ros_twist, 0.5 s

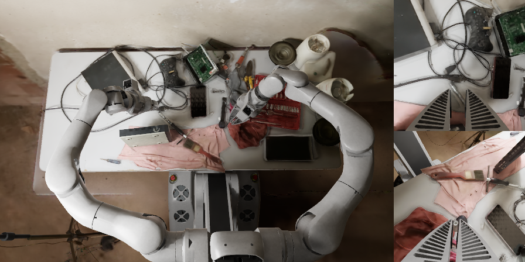R 481 -59 127, -17 37 -91, 63 76 19, 9. L 548 293 123, 24 -26 -93, 18 -93 31, 28. Camera 96 97 1406, 26 0 -97, 0 -100 0

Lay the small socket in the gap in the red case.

right_twist: {linear: {x: 0.061, y: -0.104, z: 0.003}, angular: {x: -0.29, y: -0.39, z: 0.27}}
right_gripper: {position: 0.000}
left_twist: {linear: {x: 0.000, y: 0.000, z: 0.000}, angular: {x: 0.00, y: 0.00, z: 0.00}}
left_gripper: {position: 0.029}
